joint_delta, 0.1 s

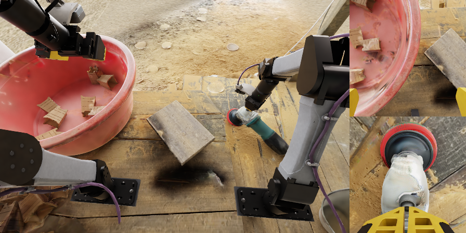R joints -6 129 82 -39 -4 -54, 410 -288 136, 7 7 -100, 75 -66 1, 0. L joints 12 78 99 -84 7 11, 279 297 496, 47 -2 -89, -2 -100 1, 93. Camera -79 8 751, 56 7 -82, 8 -100 -4

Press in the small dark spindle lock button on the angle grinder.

R500500499505499506500
